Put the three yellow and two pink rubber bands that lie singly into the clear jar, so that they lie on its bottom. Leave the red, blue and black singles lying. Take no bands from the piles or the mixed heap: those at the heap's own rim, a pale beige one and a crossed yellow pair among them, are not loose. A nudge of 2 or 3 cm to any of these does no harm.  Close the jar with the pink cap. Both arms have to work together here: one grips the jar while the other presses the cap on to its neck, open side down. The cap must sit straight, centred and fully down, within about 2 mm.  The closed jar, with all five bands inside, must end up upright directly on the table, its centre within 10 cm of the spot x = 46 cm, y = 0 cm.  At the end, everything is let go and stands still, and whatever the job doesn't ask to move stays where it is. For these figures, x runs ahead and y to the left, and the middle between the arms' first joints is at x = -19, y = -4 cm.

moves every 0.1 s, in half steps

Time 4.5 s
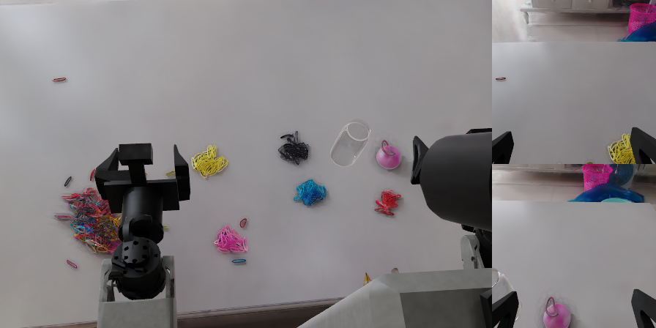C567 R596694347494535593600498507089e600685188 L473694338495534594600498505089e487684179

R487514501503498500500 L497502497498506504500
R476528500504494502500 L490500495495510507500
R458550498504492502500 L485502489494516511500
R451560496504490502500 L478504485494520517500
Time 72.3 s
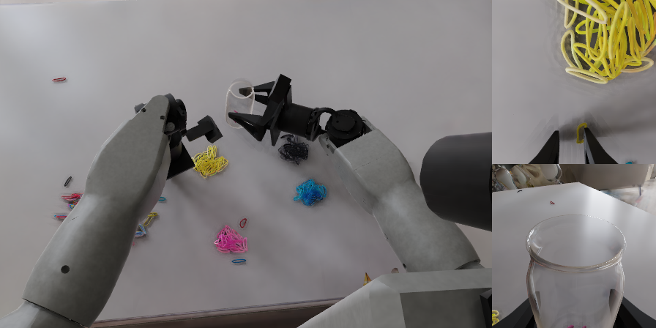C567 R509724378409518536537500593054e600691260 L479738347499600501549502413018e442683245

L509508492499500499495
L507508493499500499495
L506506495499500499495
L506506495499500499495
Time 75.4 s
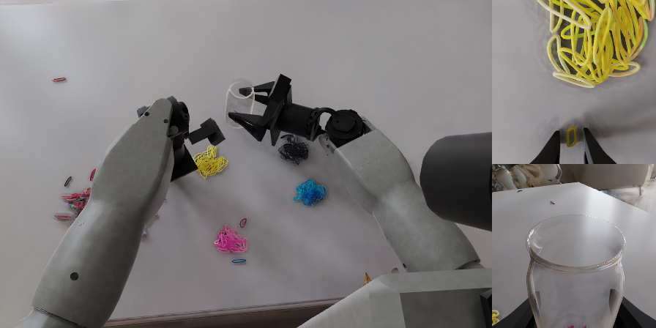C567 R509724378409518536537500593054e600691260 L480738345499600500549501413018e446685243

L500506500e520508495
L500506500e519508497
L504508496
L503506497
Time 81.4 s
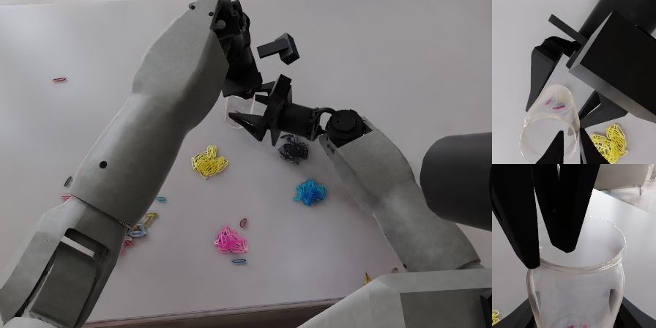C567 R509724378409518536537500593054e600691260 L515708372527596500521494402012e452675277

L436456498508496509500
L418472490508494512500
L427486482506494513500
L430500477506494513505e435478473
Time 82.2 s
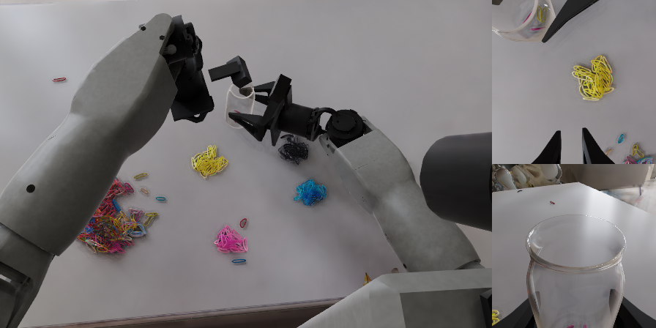C567 R509724378409518536537500593054e600691260 L493708361517599499527495404016e431669268

L445514487507496510500
L440522479505496512500
L454514488504496510500e464484478
L452514492505496509500e464482481
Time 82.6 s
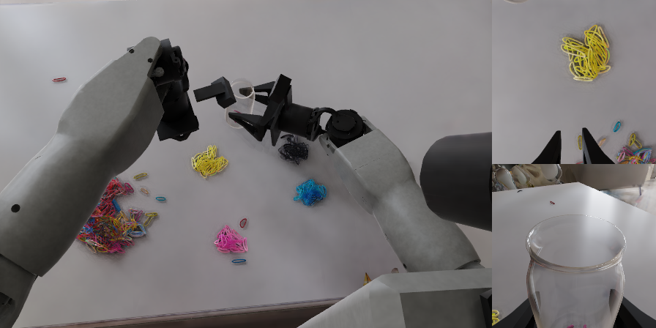C567 R509724378409518536537500593054e600691260 L485715354512599498529495405016e425668261

L445512493507496510500
L434518487506496513500
L454514491507496510500
L462518491505498509506
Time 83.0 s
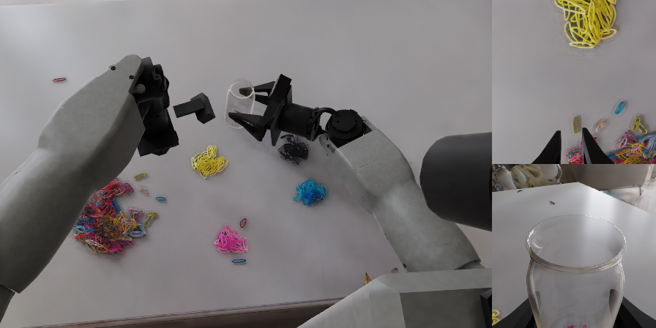C567 R509724378409518536537500593054e600691260 L475720349507600497532495406017e420666256

L463518495505498509506
L459516497505498509500
L467512500507498507500
L471510507507498507500
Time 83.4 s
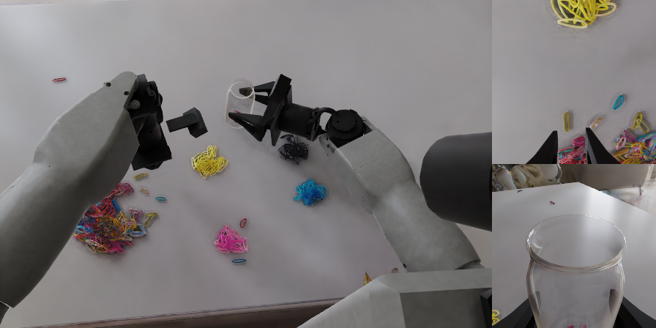C567 R509724378409518536537500593054e600691260 L472725345504600496533495406021e419666252

L478510512507498507500
L484506515508498506500
L488498516507500505500
L492498515507500505500
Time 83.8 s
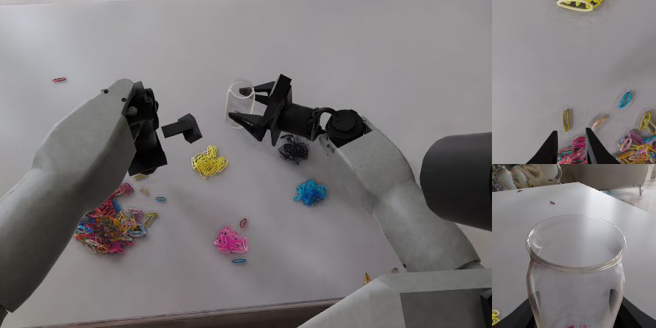C567 R509724378409518536537500593054e600691260 L469729344502600496535495406021e419667250

L491498519508500503500e513512494
L491500519508502503500e515516492
L495506515507502502500
L501506513507502502500
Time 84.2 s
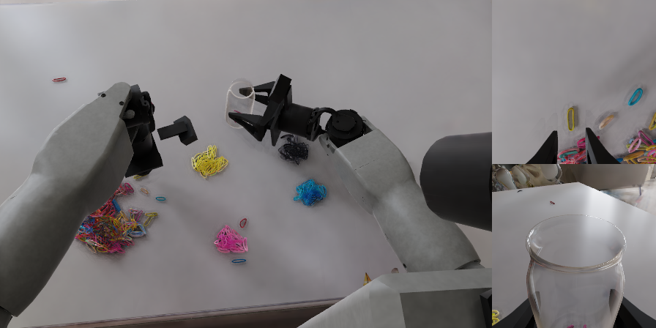C567 R509724378409518536537500593054e600691260 L467731344501600497535497406021e421669249

L498498515507500502500
L496490520507500502500
L495486521508500503500
L496486522508500503500
L498484521507500502500
L498484521507502502500
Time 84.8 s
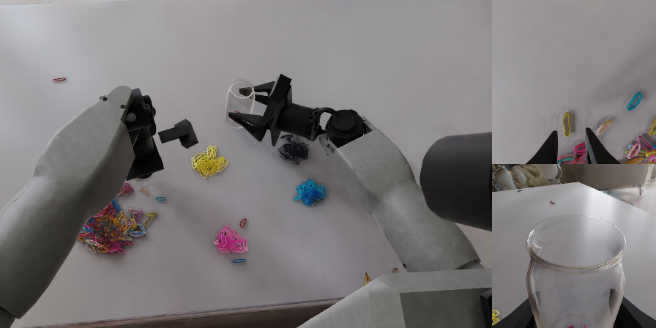C567 R509724378409518536537500593054e600691260 L467733344501600496535496406021e421669248

L498488515507502502500
L498490513
L498494507
L498498504
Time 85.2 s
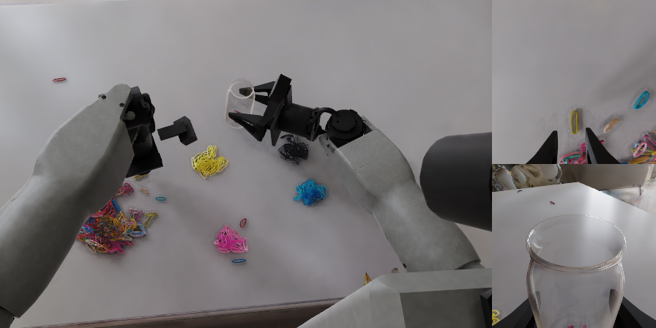C567 R509724378409518536537500593054e600691260 L467732345500600498535498406021e421669248

hold
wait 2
L493512495
L489522491
L491520490
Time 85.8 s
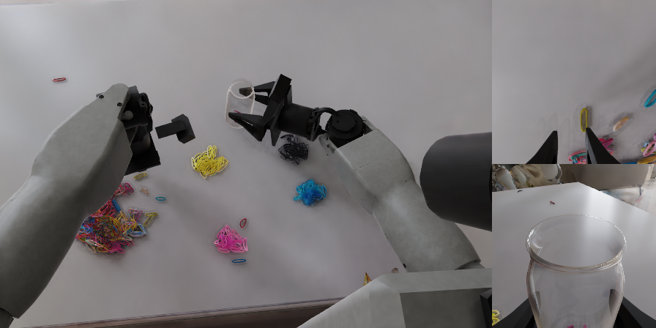C567 R509724378409518536537500593054e600691260 L465732347500600501534501406021e421669248

L495524486
L496524487
L498522489e519518485
L501518489e521520484
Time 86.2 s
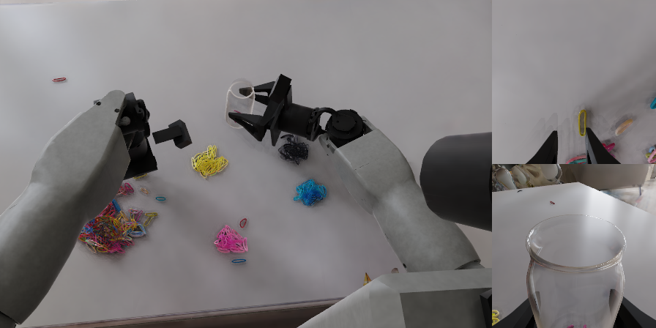C567 R509724378409518536537500593054e600691260 L464735346499600502534502406021e422671246

L506518489
L506518489
L502516493
L500516494
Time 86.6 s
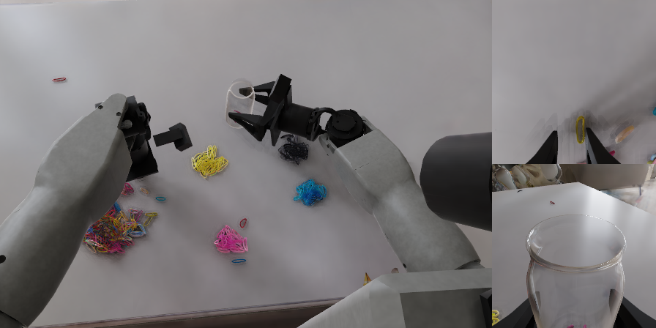C567 R509724378409518536537500593054e600691260 L464737345499600501534501406021e424672245

L502516493
L502514493e520516490
L502512493e518514490
L508512490
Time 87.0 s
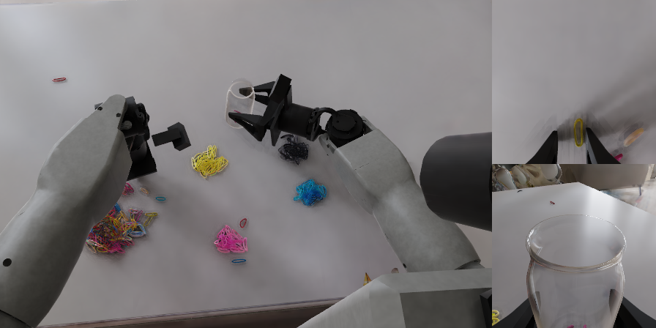C567 R509724378409518536537500593054e600691260 L464738346499600502534502406021e427674244

L508510490
L503508492
L503506492
L503506492
L502506493
L503506494
L503506494
L503506494
L503506494497500500495
L503504494497500500495
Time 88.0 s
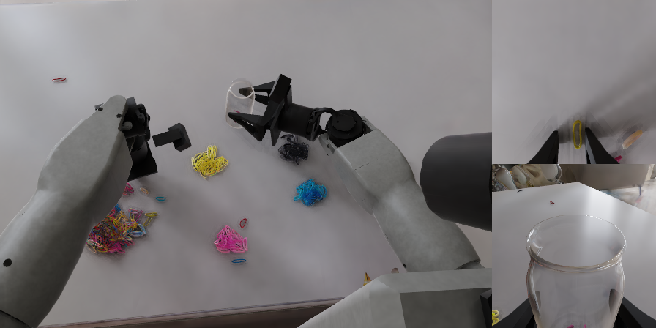C567 R509724378409518536537500593054e600691260 L464738346499600502534502406019e427674244

L503504494497500500495
L502504493497500500495
L503504492497500500495
L503504492496500498495
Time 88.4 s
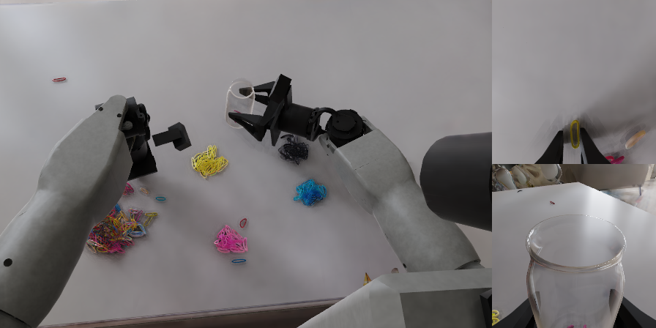C567 R509724378409518536537500593054e600691260 L464738347499600503534503406012e427674244

L503504492496500498495
L503504492
L503504492
L503504492
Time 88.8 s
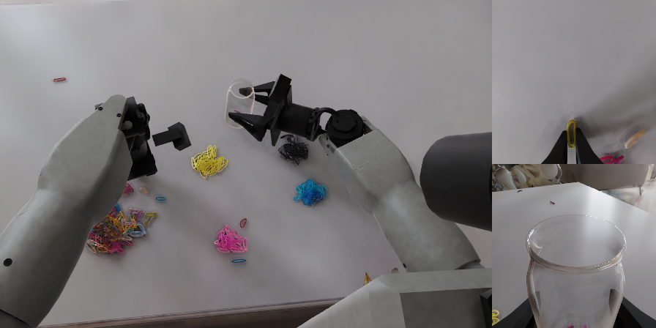C567 R509724378409518536537500593054e600691260 L464738347499600502535503406006e427674244

L503504492
L503504492
L505504493
L505504493
L503504492
L503504492
L503504492
L505504493
L505504493
L503504492
L503504492
L503504492
L503504492
L503504492
L503504492
L505484493
L505464493
L512442511503502497500
L519424536509504495500
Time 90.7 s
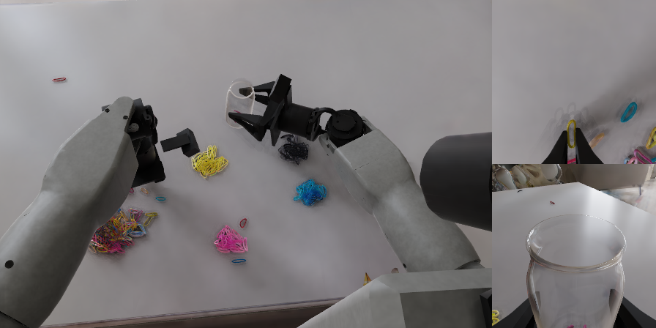C567 R509724378409518536537500593054e600691260 L469735341503600495533494406006e426674245

L513420547512502495500
L518422559514502495500
L530428560513502496500
L538432560512502495500
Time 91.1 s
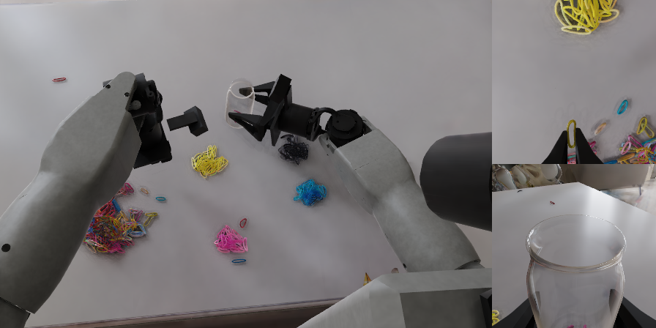C567 R509724378409518536537500593054e600691260 L474725347507600497531495405006e426672250

L527444551510502496500
L530446551512502495500
L534442553512502495500
L544436557512502495500e509486554
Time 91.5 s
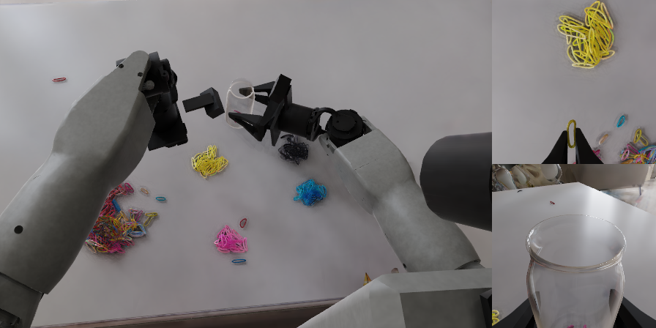C567 R509724378409518536537500593054e600691260 L483718353512599498529495404006e429672256

L531446553510502496500e502482547
L524444556513502496500
L530440562513500496500
L544442560510502493500
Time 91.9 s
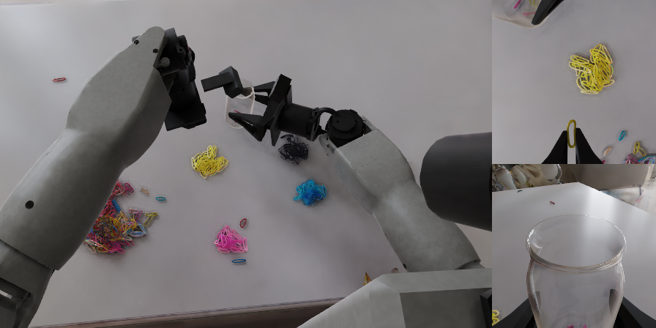C567 R509724378409518536537500593054e600691260 L491711359516599500527495404006e432671264

L537450550510502493500
L536456554512500495500e511484544
L540464559512500495500e515482549
L545460565512502495500
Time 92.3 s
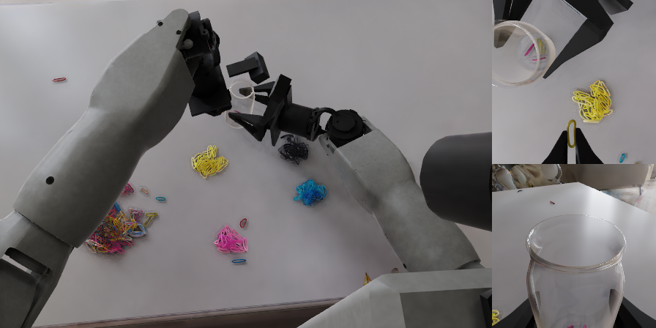C567 R509724378409518536537500593054e600691260 L502708364522598500524494403006e437670272

L524458559513500496500
L538468557512502495500
L545480559510502493500
L540484553509500495500
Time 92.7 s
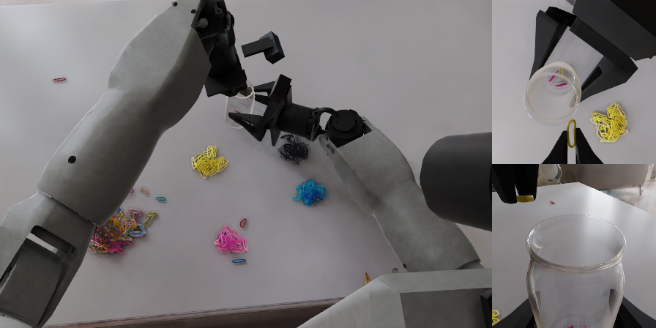C567 R509724378409518536537500593054e600691260 L509706372525597502523496403006e443671278

L528492540509500498500e517494525
L511502533510500499500e508494515
L496508528508498500500
L486514526508496500500
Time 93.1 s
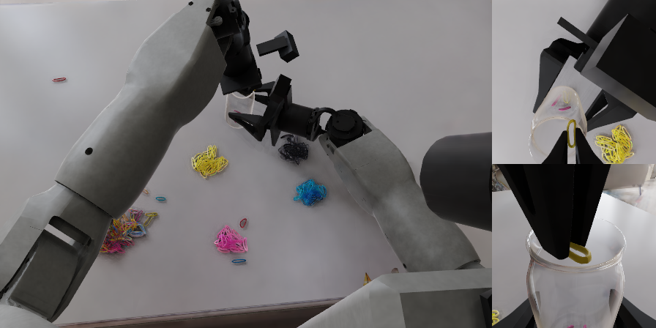C567 R509724378409518536537500593054e600691260 L515709375528596503521497402006e447671280

L488508519507498502506
L489500515507498502506
R500500500500500500516 L492468518507498502500
R500500500500500500516 L492450515
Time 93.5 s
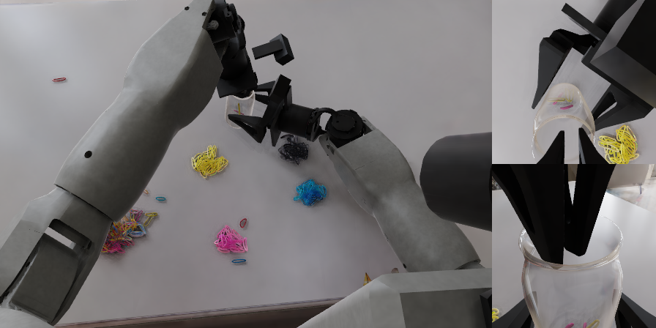C567 R509725378409519536537500593063e600691260 L514711374528596502522496402011e447672279

R500498500500500500518 L484446518507498496500
R499492501501500501510 L476442524512498492500
R516490494500500497505 L458460522515496481513
R533490486496500493500 L451478512516496472513
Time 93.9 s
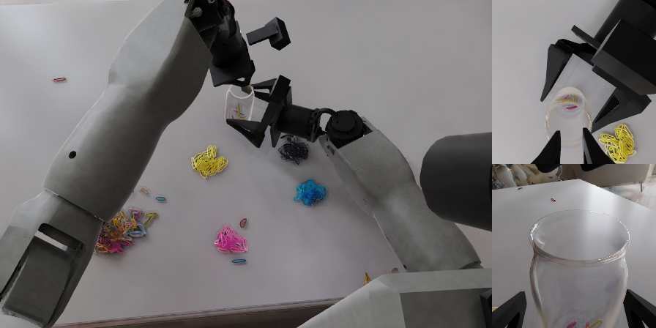C567 R509725377409520536537501593076e600691260 L513703376536593506521498402017e446672278

R558490480496500487500 L455500498510498472517e474518445
R576494477495500483500 L462508494508498476511e478514452
R573494477495498483500 L464496503511496479506
R573490482495496477500 L461494511512496478511
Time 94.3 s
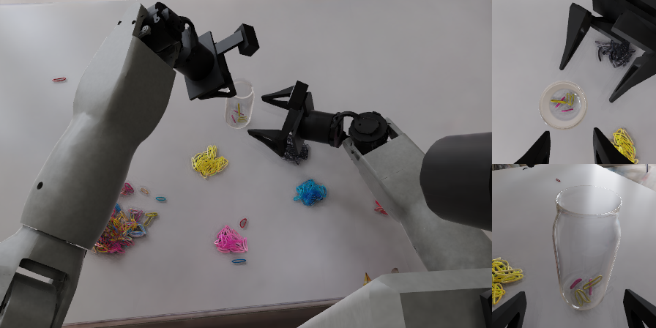C567 R521725371411533533535501594076e612691254 L507704374556582510521497402035e443676267

R578486488494494473500 L467498508511498474511
R564484493495496477500 L473500509511496479506
R567486493497496476500 L474506510509494481511
R571486489496492471500 L482504510511496474510
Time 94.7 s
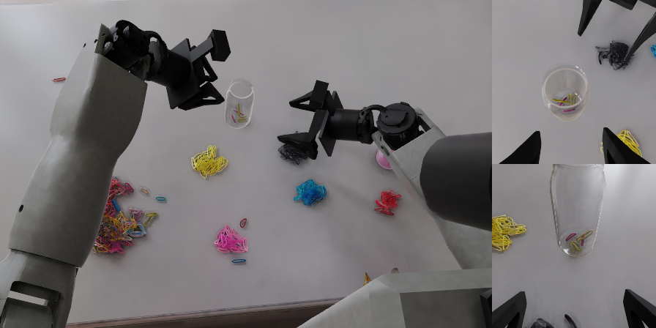C567 R534724368417548529533500594076e623688254 L502706373567573513521498402047e443679261

R558480493497492479500 L487502509510498478506
R564482496498494477496 L484510509508496479511
R568486489494494473500 L485508513511496474511
R555486486495494477500 L487504515510494478506
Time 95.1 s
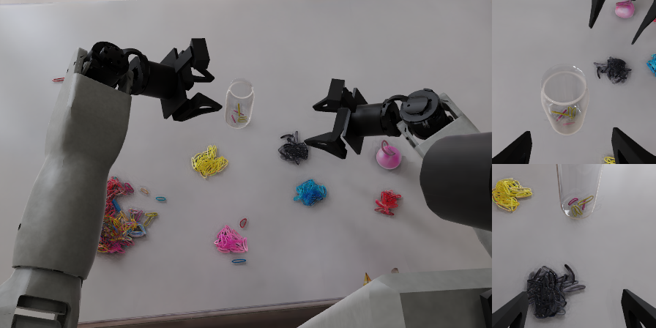C567 R547722365427564522528499596073e635683256 L501709373581556516521498402061e447682256

R560484492497494476500 L489516512509494481511
R568486489496492471500 L494514514511496474510
R556484490495492477500 L494508517510496478506
R564482496497494476500 L492518515508496479511
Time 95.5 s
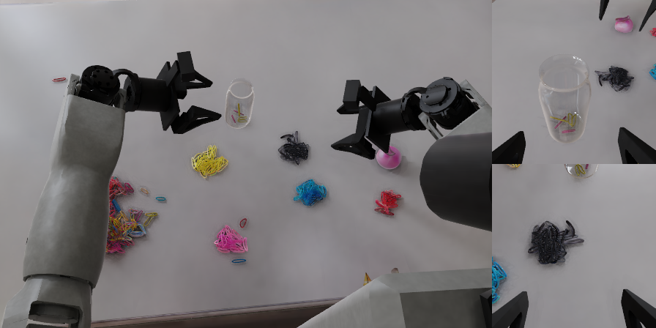C567 R559721363438577516523499597073e645677259 L501714372589541518521498402073e452685254

R568484489494492473500 L494516517511496474510
R556484490495492477500 L496510520510494478506
R564484496497494476495 L496512517506494483508
R568484492496494474495 L495508515506496483508
